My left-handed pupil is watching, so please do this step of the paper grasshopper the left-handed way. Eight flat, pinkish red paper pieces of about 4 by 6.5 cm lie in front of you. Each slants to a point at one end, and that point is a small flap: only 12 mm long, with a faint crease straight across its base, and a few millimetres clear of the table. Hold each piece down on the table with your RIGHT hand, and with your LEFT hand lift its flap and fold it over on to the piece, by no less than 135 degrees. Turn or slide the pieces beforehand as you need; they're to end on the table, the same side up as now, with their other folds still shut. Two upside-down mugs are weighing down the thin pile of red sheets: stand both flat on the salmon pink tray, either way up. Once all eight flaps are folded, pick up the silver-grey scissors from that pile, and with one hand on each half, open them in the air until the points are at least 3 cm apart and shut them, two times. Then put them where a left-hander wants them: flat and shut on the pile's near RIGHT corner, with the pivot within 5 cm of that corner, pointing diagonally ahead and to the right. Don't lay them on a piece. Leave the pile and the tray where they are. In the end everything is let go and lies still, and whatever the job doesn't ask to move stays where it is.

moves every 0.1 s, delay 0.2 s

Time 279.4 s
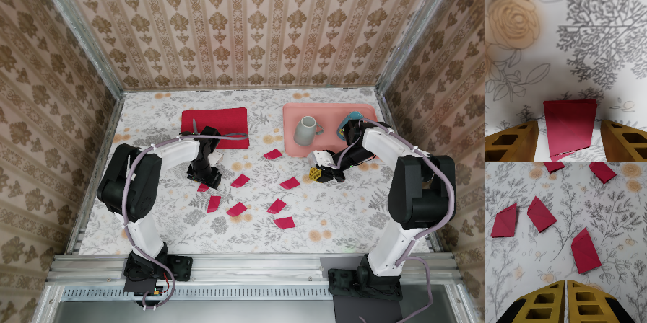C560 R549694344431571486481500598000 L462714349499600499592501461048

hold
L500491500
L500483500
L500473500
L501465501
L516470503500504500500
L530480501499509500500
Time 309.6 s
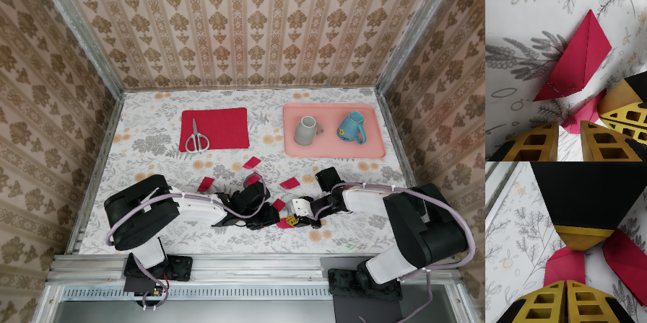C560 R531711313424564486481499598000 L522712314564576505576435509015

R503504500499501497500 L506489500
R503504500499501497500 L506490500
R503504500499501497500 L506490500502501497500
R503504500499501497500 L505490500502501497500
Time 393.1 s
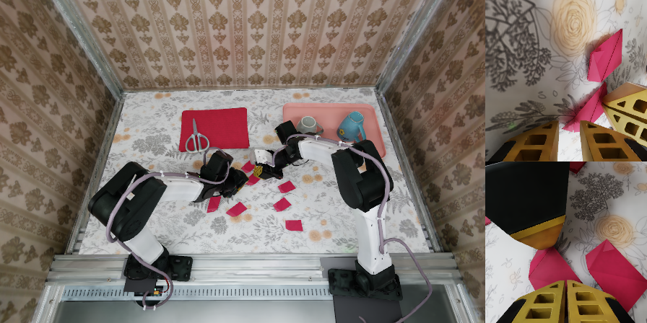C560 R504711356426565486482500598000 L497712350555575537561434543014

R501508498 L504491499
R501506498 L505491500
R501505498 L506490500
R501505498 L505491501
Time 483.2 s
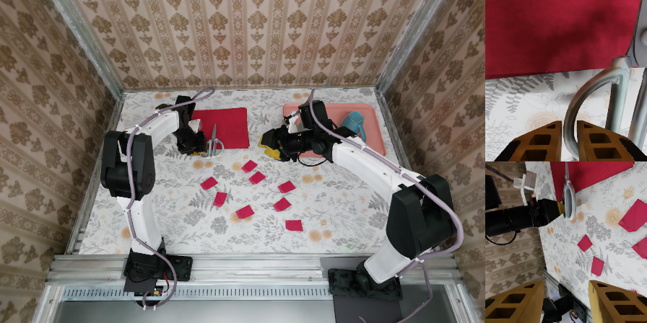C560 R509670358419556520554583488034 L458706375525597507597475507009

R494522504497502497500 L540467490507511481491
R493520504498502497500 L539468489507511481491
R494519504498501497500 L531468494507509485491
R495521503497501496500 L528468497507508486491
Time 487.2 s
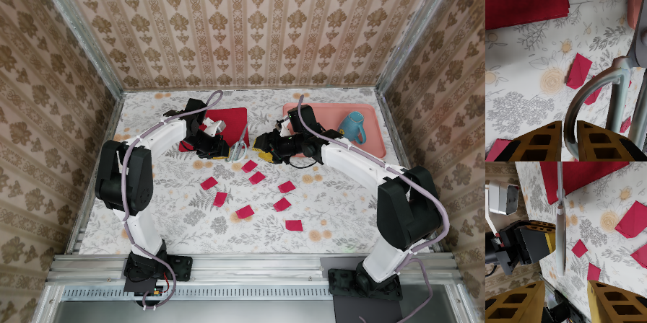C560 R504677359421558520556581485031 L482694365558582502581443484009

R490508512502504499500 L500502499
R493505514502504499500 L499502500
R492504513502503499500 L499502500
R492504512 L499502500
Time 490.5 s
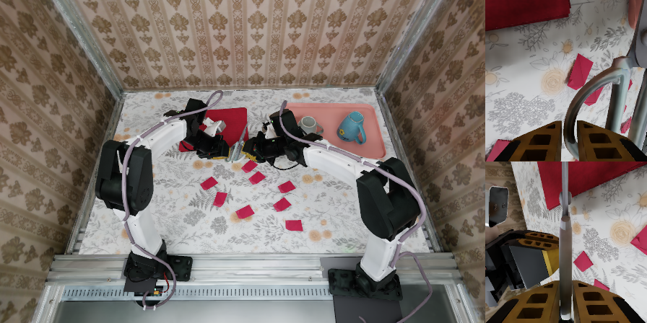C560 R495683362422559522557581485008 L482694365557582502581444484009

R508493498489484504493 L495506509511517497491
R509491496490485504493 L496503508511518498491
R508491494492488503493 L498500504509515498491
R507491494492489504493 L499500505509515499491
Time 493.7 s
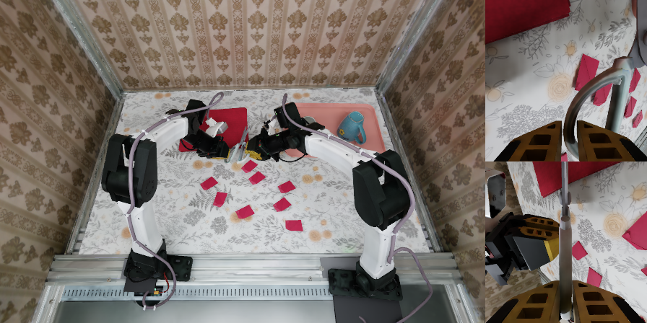C560 R497685363420559509558580483008 L481698367558581498578443475009

R493492501509509499493 L500486499501492501491
R496491501507507500493 L499488501503495501491
R497491500505505501493 L498489501504497500491
R497491499505504501493 L498489501505498500491
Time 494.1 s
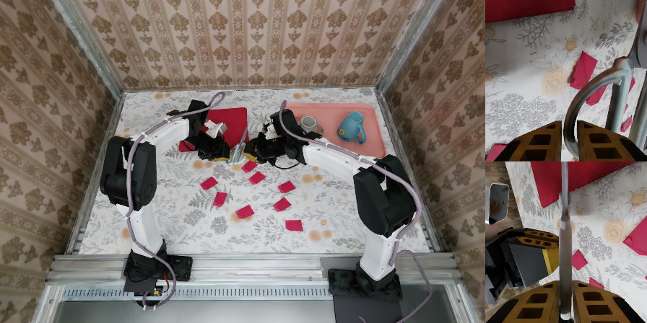C560 R495686363423560519558580483008 L482697365557582498581443486009

R498490499505504501493 L498489501505498500491
R498491500504504501493 L499490502504498500491
R498493502503504500493 L500493503503498499491
R499498503501503500493 L500498502
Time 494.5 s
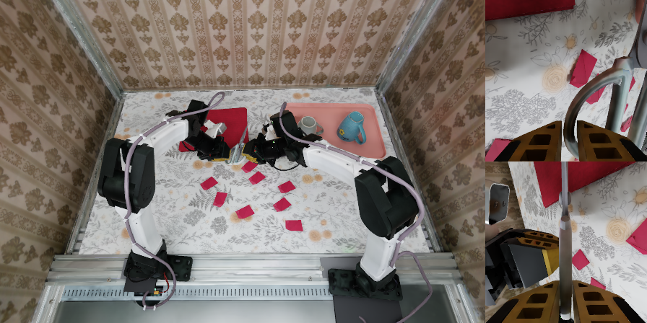C560 R495684362422559521557581485008 L482696364556583500582444485009

R500500503
R500500504 L501500502
R500499504 L502499502
R500499504 L502498502
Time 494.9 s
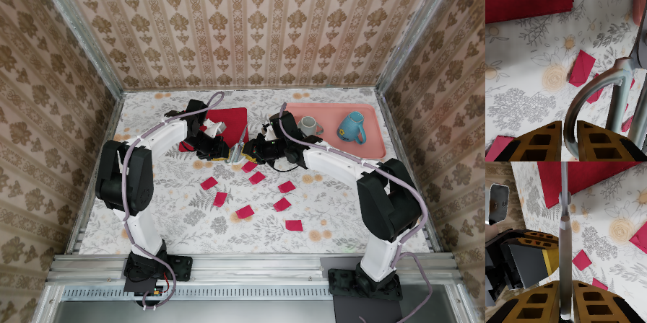C560 R494683361423559523558581486008 L481695364556583501582445484009

R500499504 L502498501
R500499503 L501498501
R500499503
R500499502
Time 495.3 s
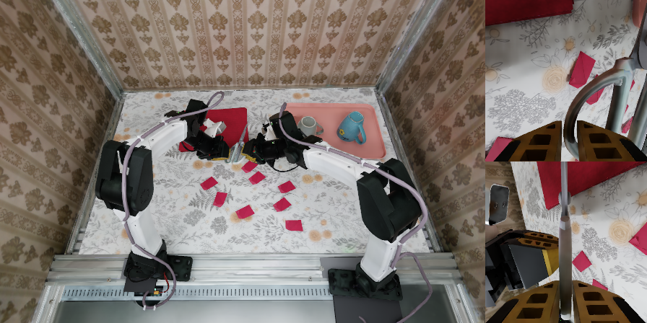C560 R495683362423559523558581486008 L481695365556583502582445485009

R500499502 L502499500
R500499502 L502499500
R504497503496495502493 L499501504503506498491
R507494503492489503493 L496503508507512497491
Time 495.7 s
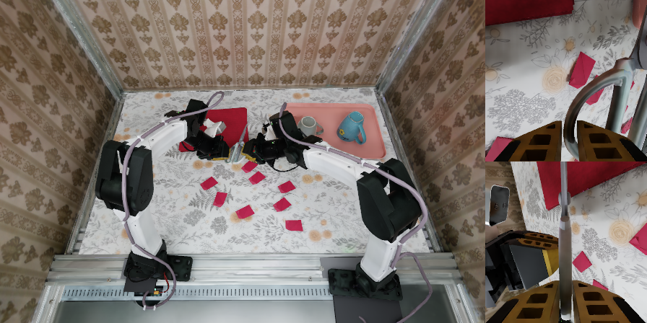C560 R495683362423559524558581486008 L482695365556583502582445485009

R511492504488483504493 L495506512512519496491
R513491502484477506493 L494509516516525495491
R517493501482476506493 L496511517518530495491
R519496497480476506493 L499515514518532495491
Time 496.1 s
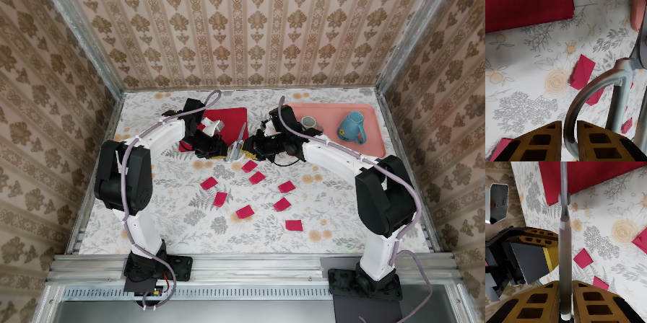C560 R494681364421560515558580487008 L480694367558582504581444482009

R517500491483481506493 L501515506514529496491
R514502485486486505493 L503515499510525497491
R512503483488491504493 L503513496506521498491
R509504486490493504493 L503511495504517499491
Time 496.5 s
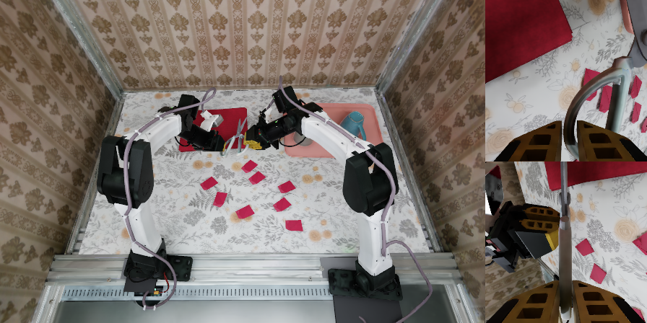C560 R497679368419558495558580489008 L478695373561579507575446463009

R506505488492494504493 L502511495503513500491
R505506487493495504493 L502511494501511500491
R501508486497501503493 L503509489497505501491
R496509485501508501493 L504506486493498502491
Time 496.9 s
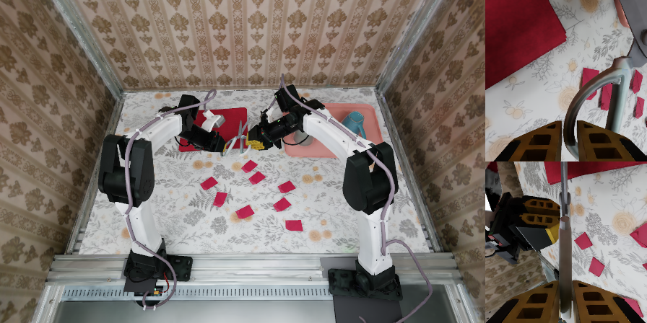C560 R498678367419558492558580488008 L478695373562578506572446456009

R493508485505513499493 L505502483490493502491
R493502490508516496493 L506497484490491501491
R490498494510515496493 L503492489493491501491
R490494496509511497493 L500490493497493501491
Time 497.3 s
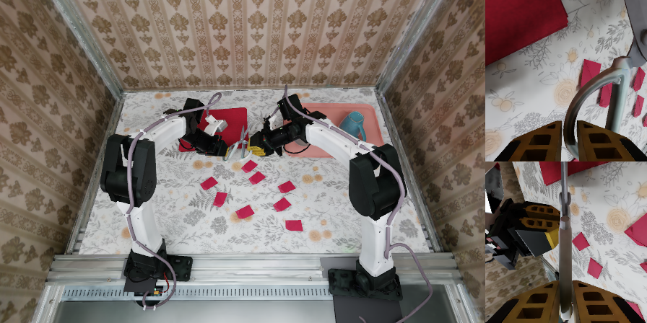C560 R499683364417556498556581484008 L480698369559580501576445465009

R491494497509510498493 L500489493498494502491
R492494496509510498493 L501489493498494502491
R493495495510512497493 L502489492497494502491
R494494494508511497493 L502489492498495501491
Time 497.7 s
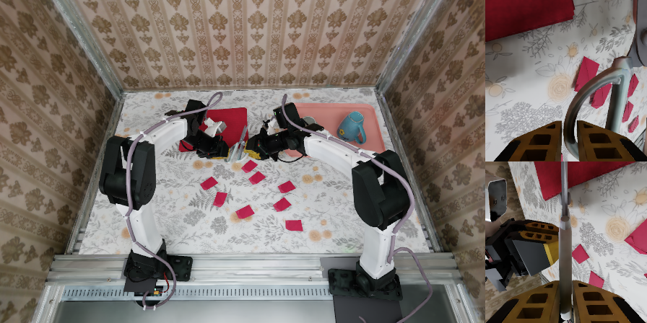C560 R496685364420559511557581484008 L481697367558581501580443480009

R496493495506508498493 L500490494
R497492495504505499493 L498492496
R498493495504504499493 L499493497
R498493495503504499493 L499493497
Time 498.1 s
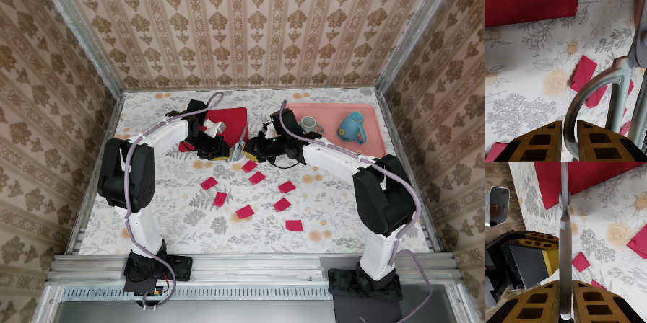C560 R495685363422559520557581484008 L482696366557582501582443488009

R498493495503504499493 L499493497
R499494495503504499493 L500495497
R499496497502504499493 L501497497
R500499499501503499493
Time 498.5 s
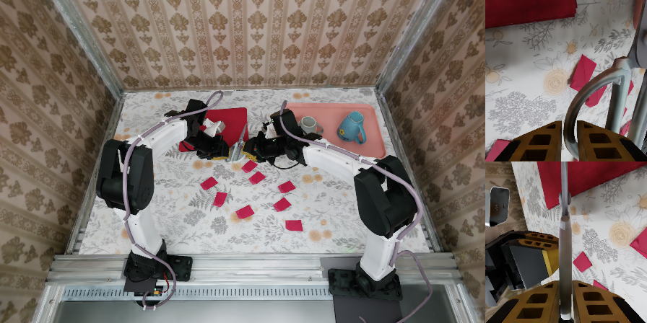C560 R495684363421558521556581485008 L481695365557582502582444487009

hold
L501502499
hold
hold
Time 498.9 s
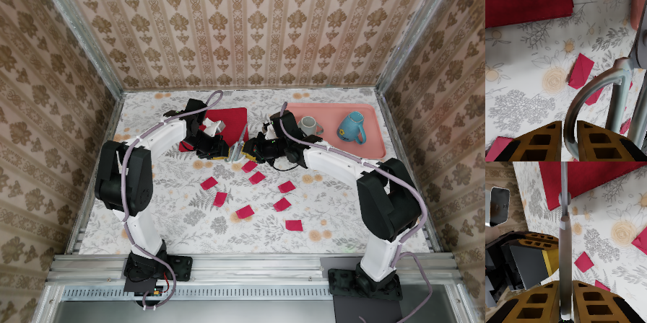C560 R494683362422558524556581485008 L481694365557582503582444486009

hold
hold
R500501500500500499528
R500501501500500500528
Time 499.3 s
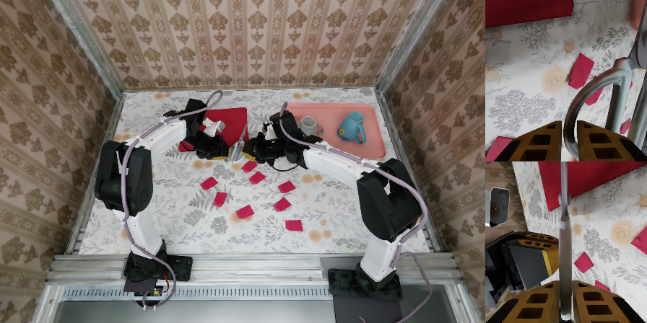C560 R494683362423558524557581485008 L481694365557582503582444486009

R500500499499499500519
L500502500502503501491
L499502501503504501491
L499502501502504501491
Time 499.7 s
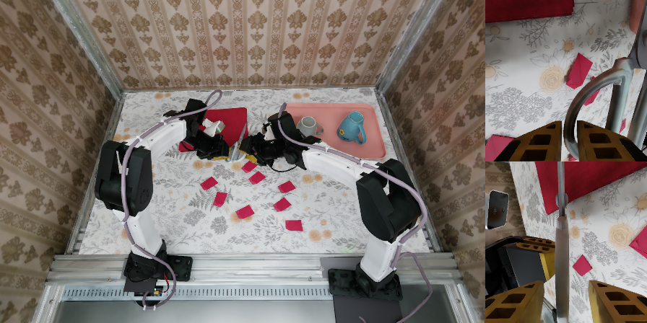C560 R494684363424560526558580485034 L482694365558582502581443490009

R506494497 L499502501502503501491
R511490494 L499502501502503501491
R522482490 L499502501
R532474486 L499502501
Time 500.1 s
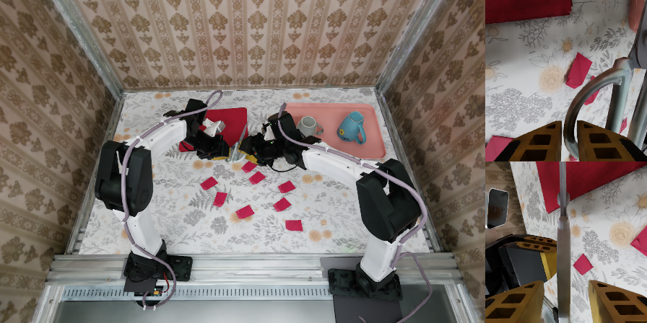C560 R494683362424559525557580484034 L482694365558582502581443488009

R533472484 L499502501
R529477484501497500500 L498505510503505506491
R525487484499496499500 L497508519506510511491
R525494484498495499508 L496511528509514516491
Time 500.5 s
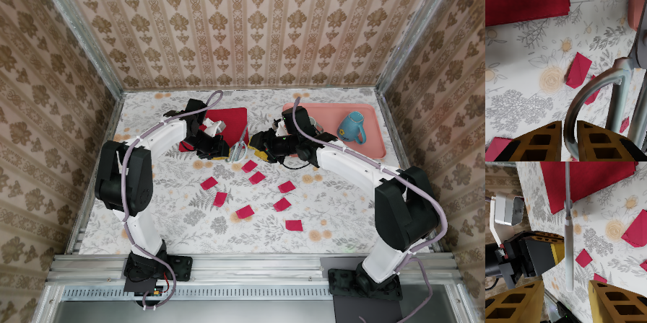C560 R503675361423558527556582484034 L482694365558582502581443485009

R525495485497495499508 L494514530510516518491
R525493485498496499508 L491516527510517520491
R524490484499496499500 L489517525510517521491
R523489483499495499506 L488518525510517521491
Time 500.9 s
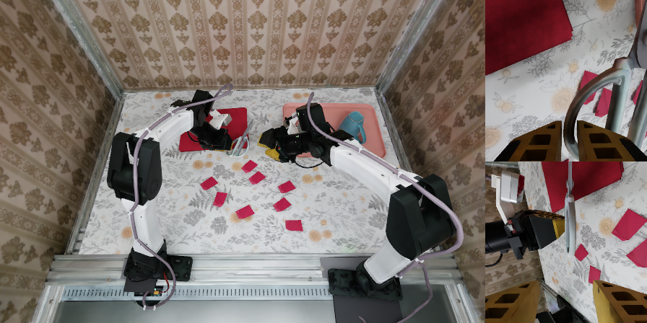C560 R511672360423558527556581484042 L483695374549587503583455468009

R524489484498495499500 L488517525510518522491
R524490484498495500500 L488517527510518522491
R523489484498495500500 L487517527510517522491
R522485485499495500500 L487517527509517522491
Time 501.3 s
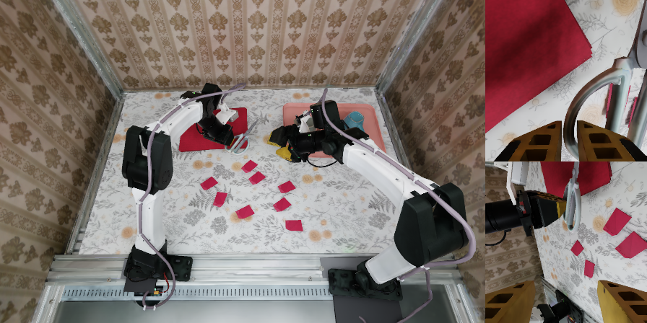C560 R518669358423559526556581484049 L482698383534594506582473449009

R521484485500495501500 L486517527509517522491
R514485488500495501500 L487514519506512518491
R506486491501496501500 L487518509503507513491
R500487492502496501500 L488521502501502509491
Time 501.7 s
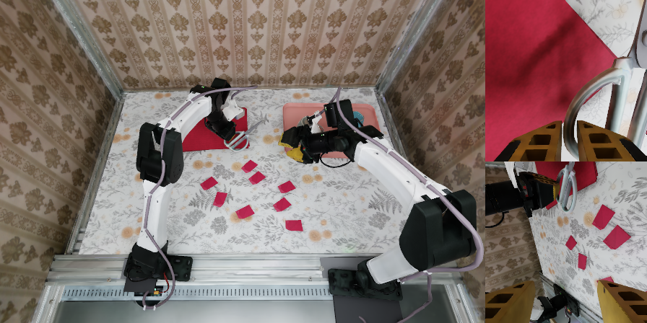C560 R526667356423560524557580482049 L481702392520597511574493433009

R499487494502496501500 L490524501500500507491
R499487495502497501500 L491524499499499506491
R499488495502497501500 L493522502500499505491
R499489497502497501500 L495521505501498504491
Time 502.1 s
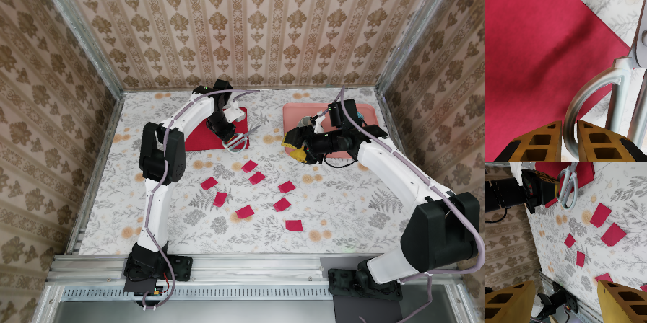C560 R527667355423560523557580482049 L479704392515598511571497429009

R499492498 L495522505501498504491
R499496499 L495524504501498504491
L494524504501498505491
L494523504501498505491
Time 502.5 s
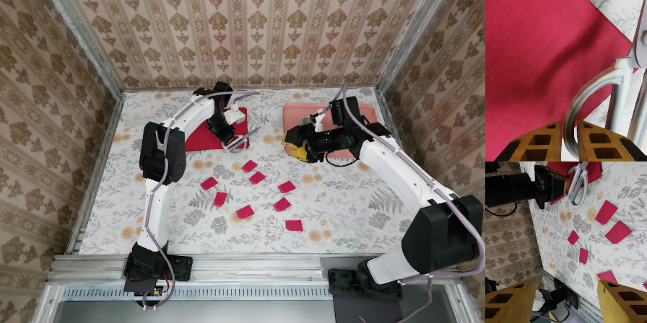C560 R527664354422559522557581485049 L479706392514598511571497429009

L495522504501498504491
L495520504501498504491
L495518503501498504491
L495516504501498504491
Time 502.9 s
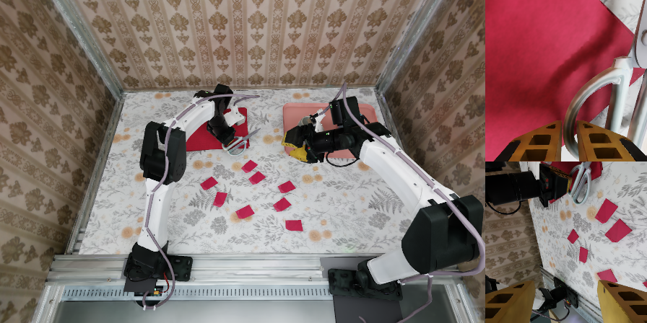C560 R527664354422559521557581485049 L479709392514598511571498429009

L495515503500498504491
L495514503500498504491
L495514503500498504491
L496512503500498503491
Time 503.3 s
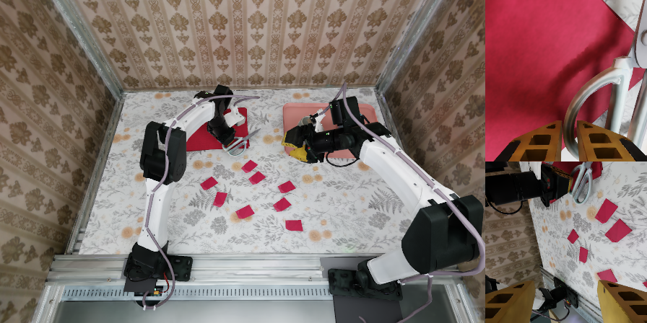C560 R527664354422559521557581485049 L478710392514598511571498429009

L497507502
L498503501
hold
hold
